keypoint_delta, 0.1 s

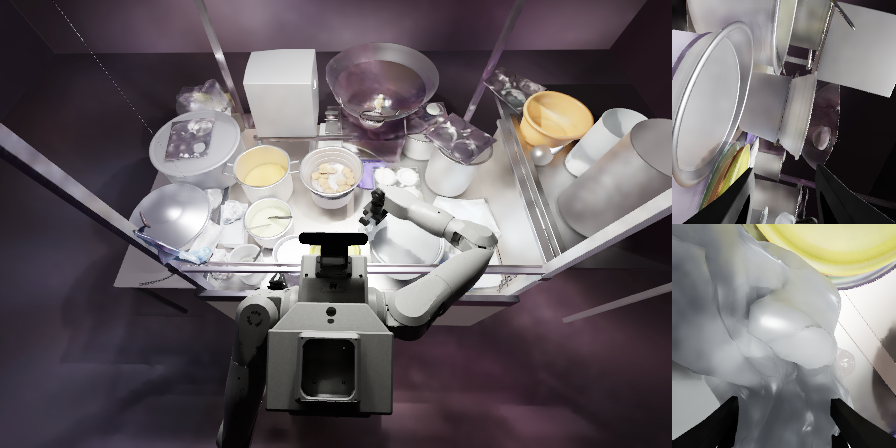R 152 1284 729, -10 99 -10, -75 -1 66, 51. L -291 1343 480, 2 15 99, -17 -97 15, 38. Camera 1553, -2 87 49, 100 2 0

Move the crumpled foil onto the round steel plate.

R472502494498500504503501496 L500500500500496501501504500
